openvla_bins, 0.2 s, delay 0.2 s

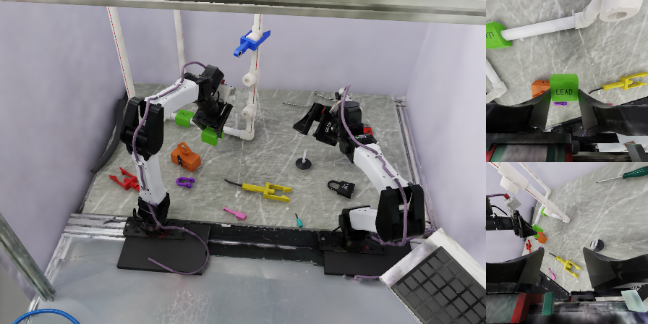R 203 -103 1367, -46 -36 81, 79 24 56, 87. L -104 -109 1481, 21 35 91, 87 36 -34, 56. Camera 1165, -1 -68 -74

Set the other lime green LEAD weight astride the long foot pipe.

128 128 128 128 128 128 255 124 117 144 129 124 124 42
